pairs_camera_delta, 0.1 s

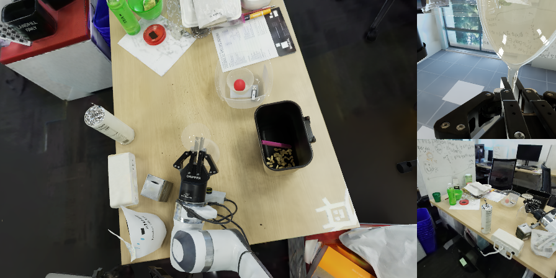R -25 8 708, 14 -99 2, -97 -13 21, 9. Camera 825, -17 -29 -94

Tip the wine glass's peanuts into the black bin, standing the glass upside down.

position x=+0 y=+0 z=+1 rotation rx=+0.2 ry=+0.3 rz=+0.2 grip=-9
